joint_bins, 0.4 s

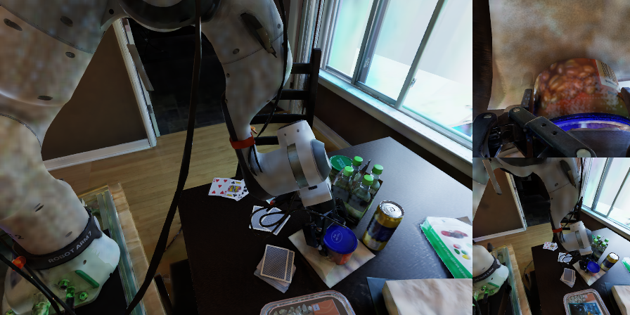R joints -3 43 -17 -116 -67 159 132, 550 -247 28, 8 -54 -84, 99 15 0, 88. Camera 155 -425 624, 39 67 -63, 85 -53 -3

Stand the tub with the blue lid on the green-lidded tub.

128 128 128 128 128 127 126 138
